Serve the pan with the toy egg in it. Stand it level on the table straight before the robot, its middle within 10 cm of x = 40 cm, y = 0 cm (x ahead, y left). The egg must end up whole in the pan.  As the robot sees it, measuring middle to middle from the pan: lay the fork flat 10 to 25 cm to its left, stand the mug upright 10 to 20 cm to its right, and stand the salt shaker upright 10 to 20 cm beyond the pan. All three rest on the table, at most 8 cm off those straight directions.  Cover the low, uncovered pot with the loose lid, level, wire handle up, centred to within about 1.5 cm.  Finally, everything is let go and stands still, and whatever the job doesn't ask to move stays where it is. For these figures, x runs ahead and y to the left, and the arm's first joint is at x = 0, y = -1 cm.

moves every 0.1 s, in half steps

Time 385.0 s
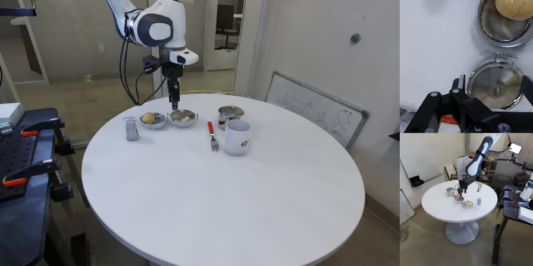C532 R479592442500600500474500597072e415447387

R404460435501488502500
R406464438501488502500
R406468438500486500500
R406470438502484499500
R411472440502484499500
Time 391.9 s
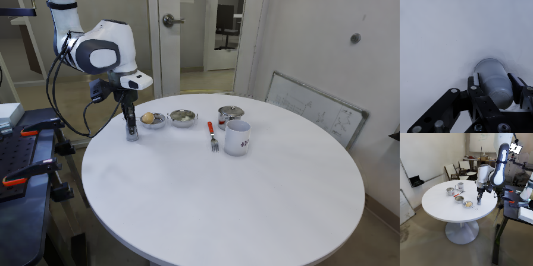C532 R445606418500600500459500591039e411442386

R497496500498498501460
R497496497498498501461
R497496497498498501461
R497484497
R499472498
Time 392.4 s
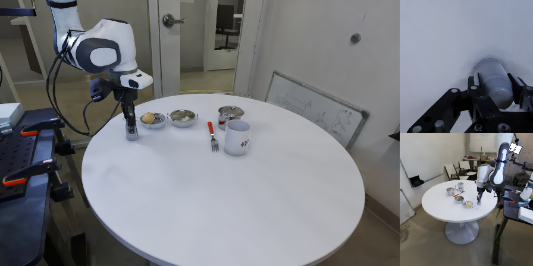C532 R445605418499600500459500591039e410441385

R507452496
R513434494
R509444492
R503462492
R495482491
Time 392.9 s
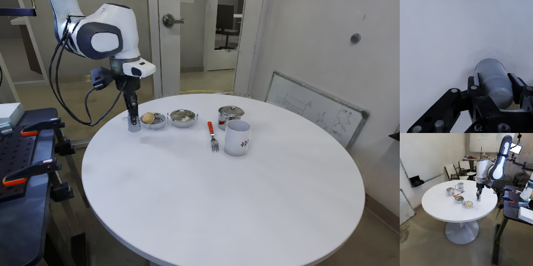C532 R448596418500600500458500591039e407435380

R492496494
R492502497
R495504497
R496502498
hold
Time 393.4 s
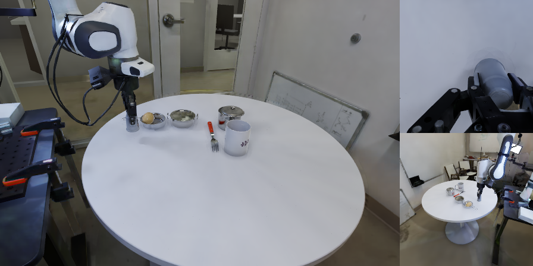C532 R447596417499600499458500591039e406435379

hold
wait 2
R523496499
R543494494
R570494492
R589496489
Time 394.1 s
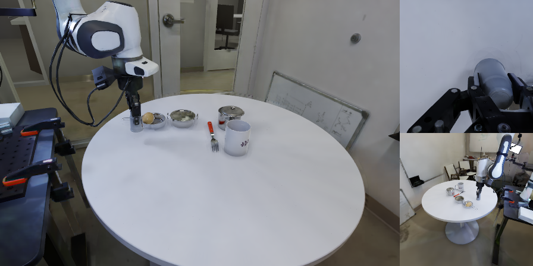C532 R452595416500600501458500591039e407435377

R599500488
R573508495
R572518498
R577526500
R589528499
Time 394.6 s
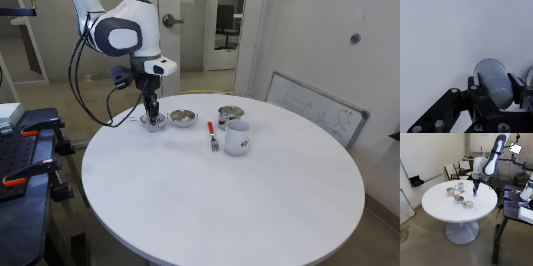C532 R467593413501600501458500591039e412436374

R577528500
R581534499
R581538499
R584540499
R569536501
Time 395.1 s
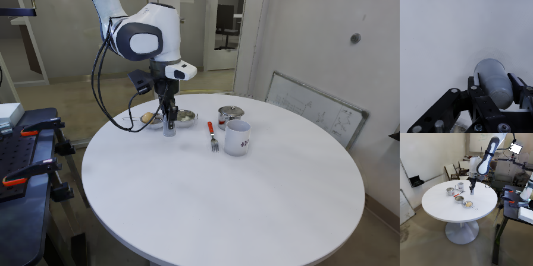C532 R481595410501600500458500591039e418441373

R559542501
R549546505
R542546506
R536546505
R531542505
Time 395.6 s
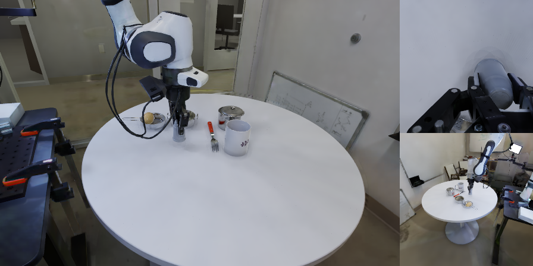C532 R488600409501600501458500591039e423446373

R524534506
R517532507
R511534506
R508536506
R507538505
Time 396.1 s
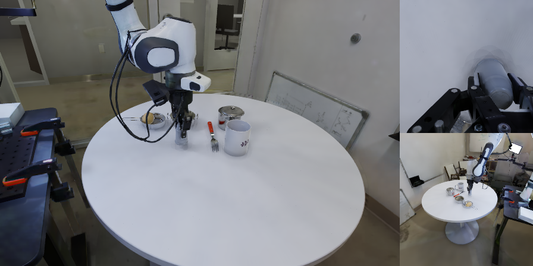C532 R490603410500600500458500591039e425449374

R508536506
R510530505
R510524505
R510520505
R510520505
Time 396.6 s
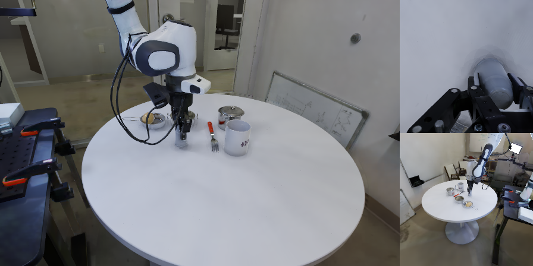C532 R490604410500600500458500591039e426451374

R510520505
R508518503
R505514503
R504508502
hold
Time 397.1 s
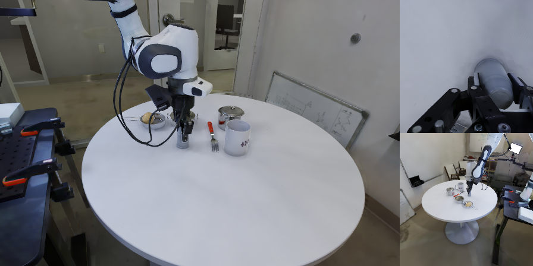C532 R491606410500600500458499591039e427453375

hold
R497504500
R496504498
R496502498
R497502500
R497502500
R497502500
R497502500
R497502500
R497502500500500500527
R497502500500500500527
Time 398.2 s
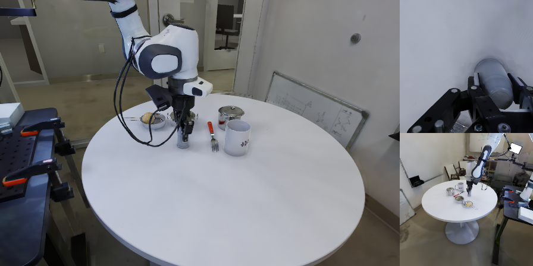C532 R491606410500600500458499591039e428453375

R497500500500500500527
R497500500500500500526
R503476500500500500517
R510452499500502497508
R508414501
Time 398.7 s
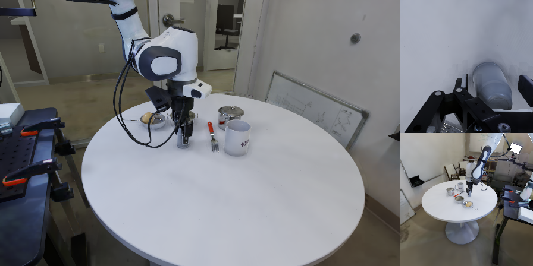C532 R491607411499600500458499591066e427453375

R502382499
R475370517500506500500
R444368533500510500500
R416396547500512500500
R401422551500514500500
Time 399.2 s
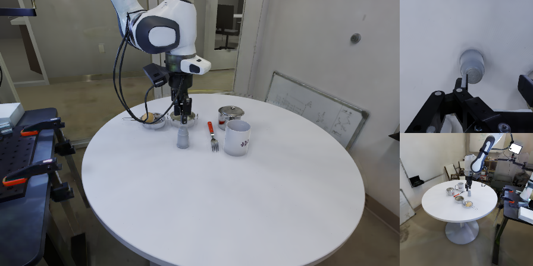C532 R487591417499600500460499592066e419443375

R403444547500514500500
R406462542500516500500
R412468542499518498500
R419472541500518497500
R420476546502520496500
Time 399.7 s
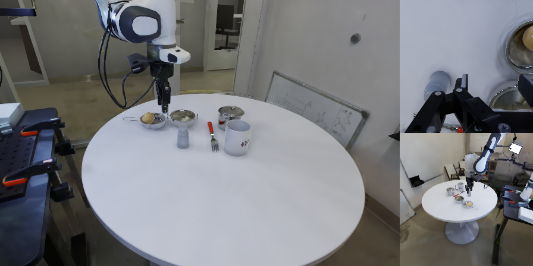C532 R471588428497600499467500594066e411438379

R423480546502522496500
R427484545503524495500
R432490543503526495500
R439492537503526495500
R450494531503524495500
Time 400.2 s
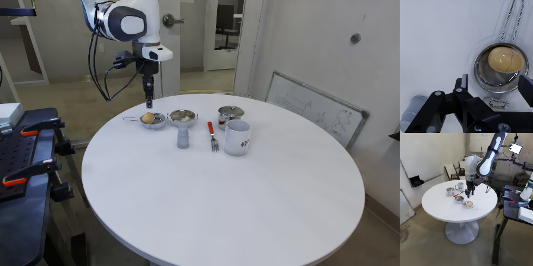C532 R457590439497600498478501597066e407438384

R462494523505522493500
R473492515505520493500
R482496510503516495500
R487500506503514495500
R490502506503514495500
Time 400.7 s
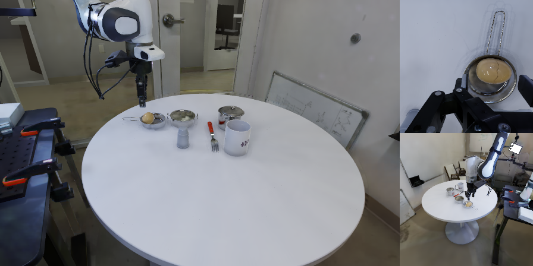C532 R452591442497600498485501599066e404438387

R492504507503512495500
R491506508503512495500
R491506508503512495500
R494506508503512495500
R497502505505510496500
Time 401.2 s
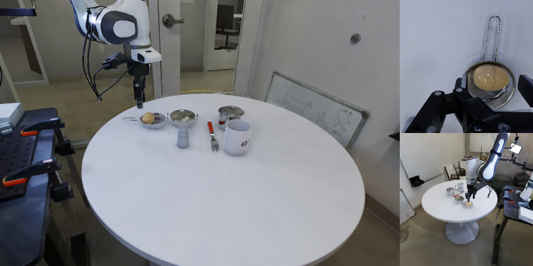C532 R449593443497600498489502599066e404439389

R501498504505508496500
R504494502506506495500
R505492503505506493500
R504492502503506495500
R503492500503506495500
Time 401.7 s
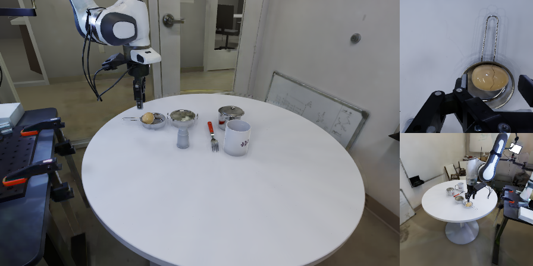C532 R450593444498600499490501600066e404439389

R502492499503504497500
R500492497
R500492497
R500492497
R502492496
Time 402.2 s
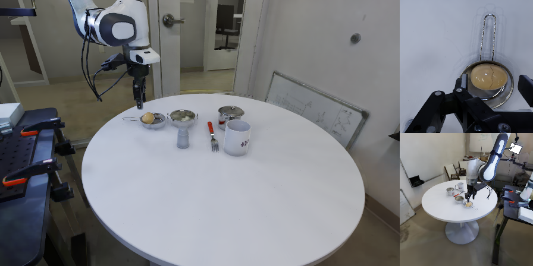C532 R450593444499600500492500600066e404439389

R502492496
R500494497
R500496497
hold
hold
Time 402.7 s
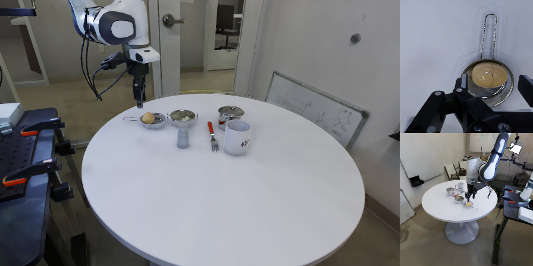C532 R450592444499600500492500600066e404438389

hold
hold
hold
hold
R476504500500500500484
R456506498500500500484
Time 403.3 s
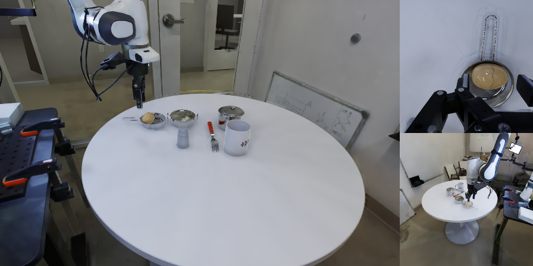C532 R449593444499600500492500600058e404438389

R445530498500500500487
R446546499
R462544502
R480552504
R495556507
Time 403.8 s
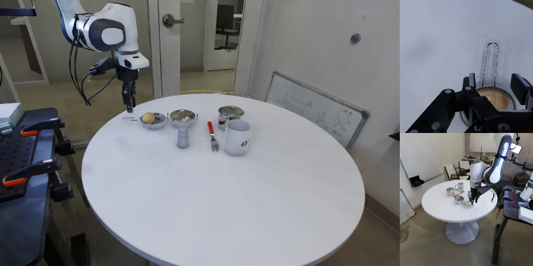C532 R440598443498600500491500600049e403439391

R505558506
R509556508
R514552509
R515540511
R518536511
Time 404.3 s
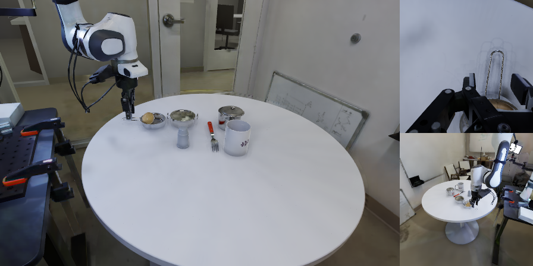C532 R439604442497600500492500600049e406443394

R518534511
R518536511
R516538510
R516538510
R516532510
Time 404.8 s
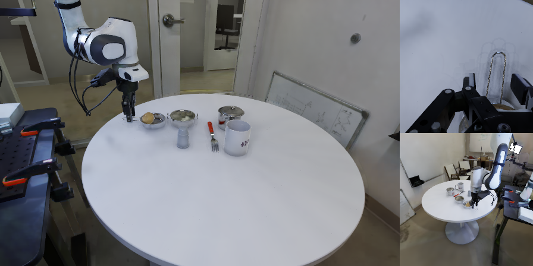C532 R439607442497600500492500600049e407446395

R516526510
R516520510
R516518510
R512516508
R508512506
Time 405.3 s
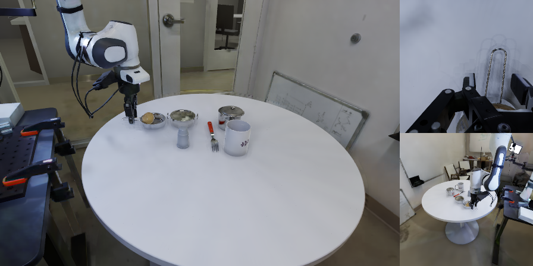C532 R440610443499600500492500600049e407448397

R503508503
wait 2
R500496497
R499496498
R499496498
R499496498
R499496498
R499496498
R499496498
R499496498
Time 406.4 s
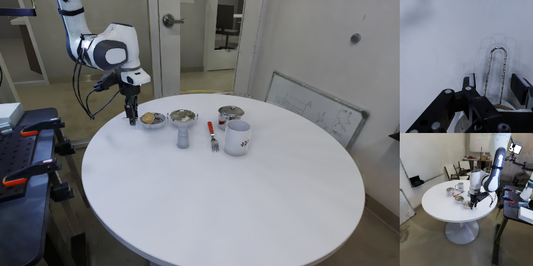C532 R441611444499600500492500600049e407449399

R499496498500500500460
R499494498500500500460
R499494498500500500460
R499494498500500500464
R499496498500500500474
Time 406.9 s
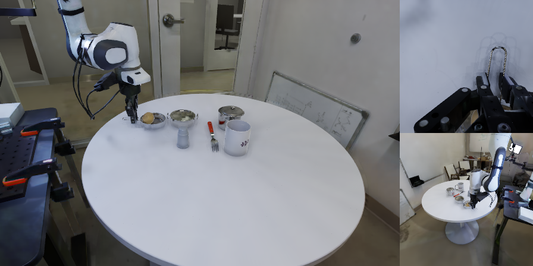C532 R441611444500600500492500600020e407449398

R497496497500500500480
R497496497500500500480
R497496497500500500480
R499484498
R499472498
R501450492
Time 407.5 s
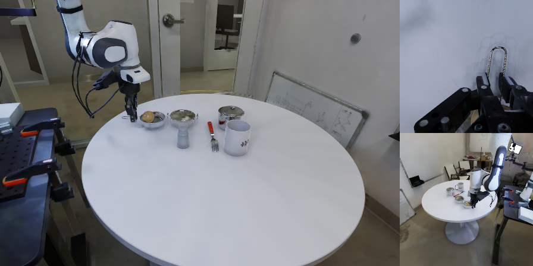C532 R441609444500600501492499600020e406447397

R500432482
R499444480
R497462481
R495482486
R495496488
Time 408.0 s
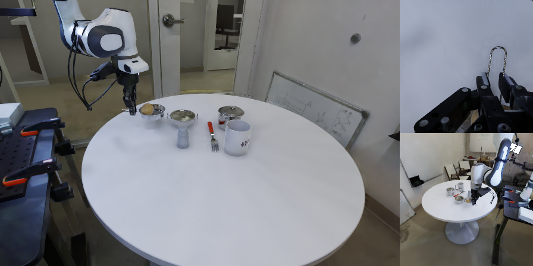C532 R441601442501600502492498600020e403441393

R496502490
R499502493
hold
hold
hold
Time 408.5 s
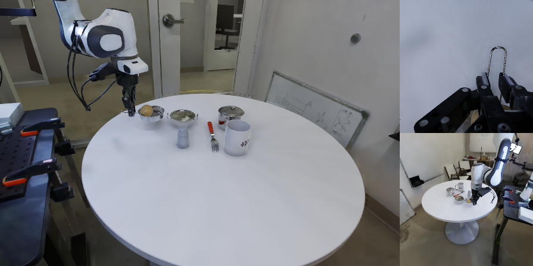C532 R441601440500600500492500600020e403441393

R502498506
R501500507
R500500506
hold
hold
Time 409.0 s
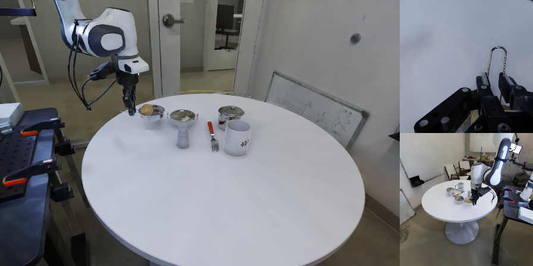C532 R441601441500600500491500600020e404441392

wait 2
R502498485
R504496468
R506496439
R504494417
R503492421
R502490416
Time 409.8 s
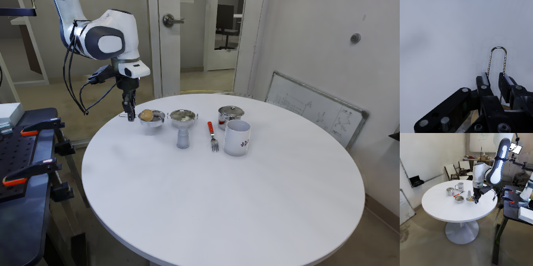C532 R443601430498600498492501600020e406440388

R502492414505502496490
R502494411505502496490
R504496404503502495490
R505498403503500495490
R507500404505500493490
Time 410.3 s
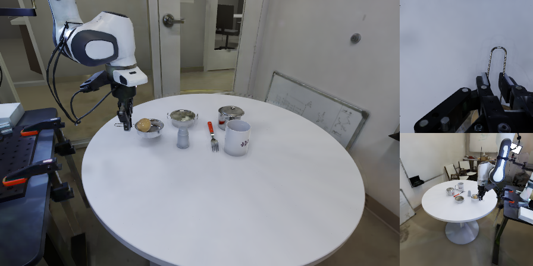C532 R444602414497600499494501600020e408437382

R507504404505500493490
R508508408503500495490
R507508417503500495490
R505506442503500495490
R504512456503498495490
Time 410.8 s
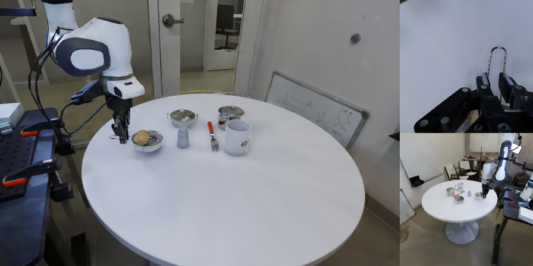C532 R445604398497600499495501600020e412437376

R502518466503498495490
R502522472502498493490
R502526475502500493490
R502526477503498495490
R502528485503498495490
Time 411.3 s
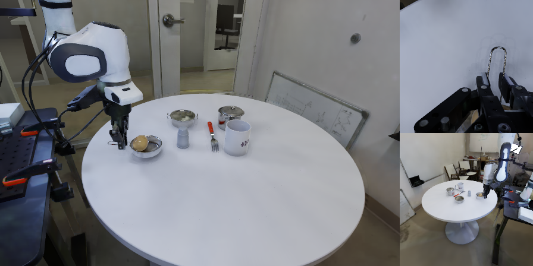C532 R445606394497600499495501600020e414439375

R504528489503498495490
R505528493503498495490
R506530498503498495490
R509526498503498495490
R510520499502498493490
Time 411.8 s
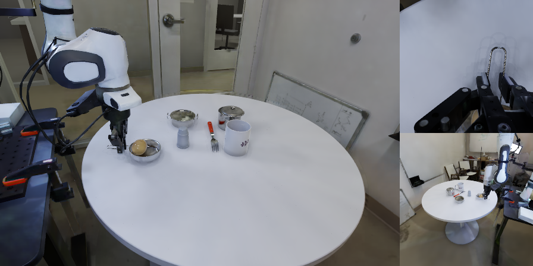C532 R444609393497600499495501600020e417441376

R510516499502498493490
R510512499502498493490
R510510499502498493490
R510510499500498494490
R507510499
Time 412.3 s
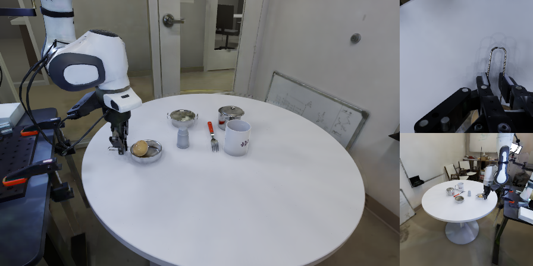C532 R445610393499600500494500600019e418442376

R503508500
R501504504
hold
hold
hold
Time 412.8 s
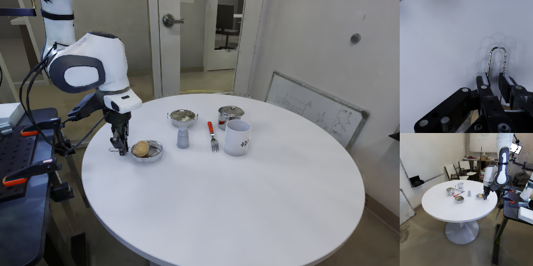C532 R446611393500600500493500600019e418443378

hold
hold
hold
hold
R499500498501500502521
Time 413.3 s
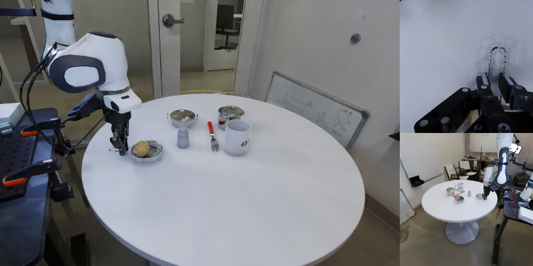C532 R446611393500600500494500600020e418443378

R499498498501500502520
R499498498501500502520
R499498498501500502512
R499480498
R499462498
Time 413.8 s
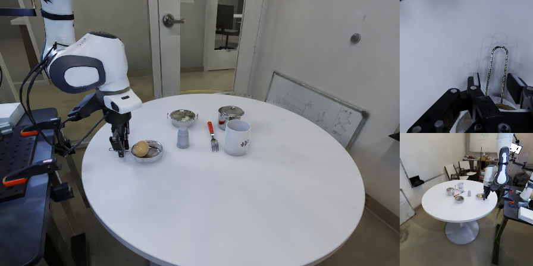C532 R446611393500600500495500600040e417442377

R498424501
R497390503
R522378507500494500500
R546380510500488500500
R565404510498482501500
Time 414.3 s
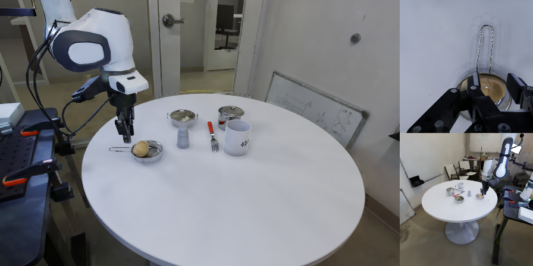C532 R452597395500600501493499600040e410433370

R576428511498480501500
R580450513498480501500
R582466518500480503500
R583474523498478504500
R585478527500478506500
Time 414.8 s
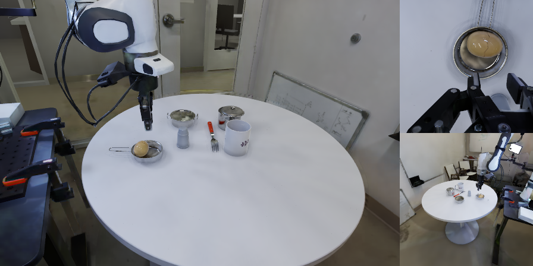C532 R468587397502600500483500599040e408431365

R587486530501478504500
R589490532501480504500
R589494532501480504500
R590496533501478507500
R591498535502478506500
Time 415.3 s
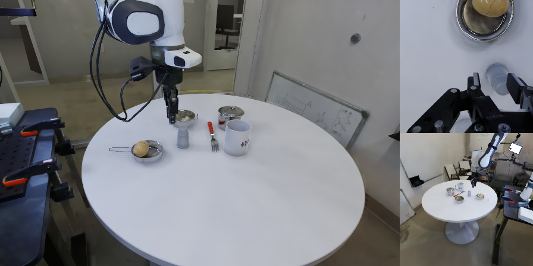C532 R485583401502600499473501596040e413435365

R591498535502478506500
R592498536502476506500
R591498537502476506500
R592498539502474506500
R592500539502470506500
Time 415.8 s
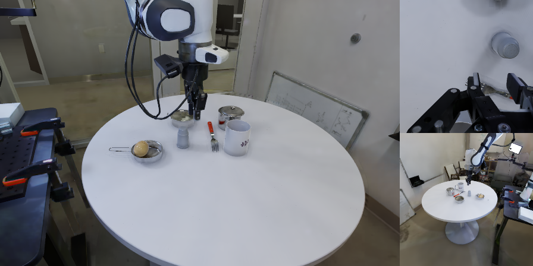C532 R503582405502600499461502592040e421441366

R595500539502468506500
R594502538502466506500
R588504537502464506500
R580504534502466506500
R567506532501468504500
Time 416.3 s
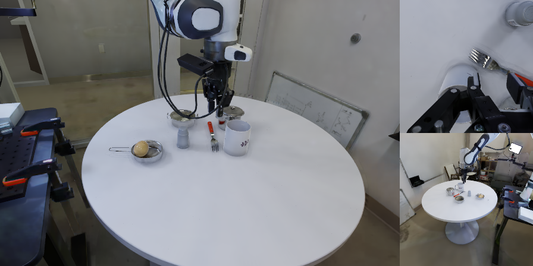C532 R518581409501600499446501584040e428450366

R558504529503472503500
R539504527503478503500
R529504525504480505500
R524502522502482506500
R523502520501484504500
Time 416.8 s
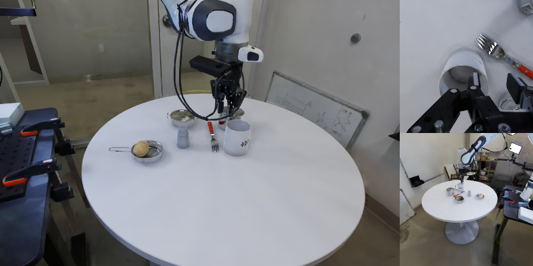C532 R526582410501600499438501578040e432456367

R521500521503484503500
R518502521503484503500
R518502521504484505500
R517502520502486506500
R510500518503488503500
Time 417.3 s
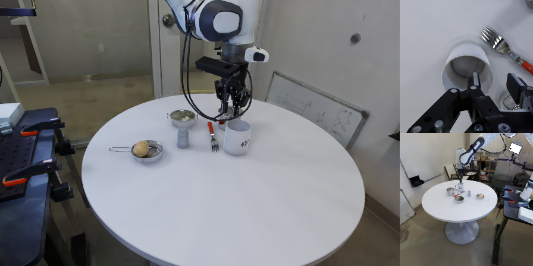C532 R529582411501600499434501575040e434459367

R506500516503490503500
R500498516503492503500
R499498517503492503500
R498496515503492503500
R498498513503494503500
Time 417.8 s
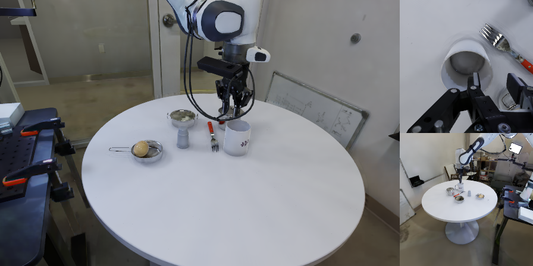C532 R530582413500600499432501573040e434460368

R499498508
R498500504
hold
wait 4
R500520503
R500538503
